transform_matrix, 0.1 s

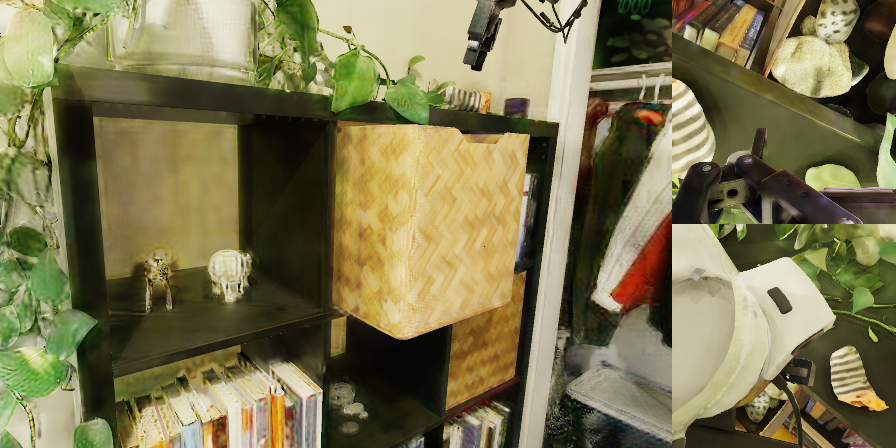R 578 -23 75, 26 7 -96, -43 90 -5, 88. Camera 81 686 -79, 77 -61 -19, -61 -79 3
matrix: -0.865 -0.430 0.258 0.578 -0.428 0.901 0.068 -0.023 -0.262 -0.052 -0.964 0.075; gripper: 0.088

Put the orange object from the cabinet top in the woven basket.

matrix: -0.777 -0.568 0.271 0.608 -0.557 0.821 0.126 -0.054 -0.294 -0.053 -0.954 0.080
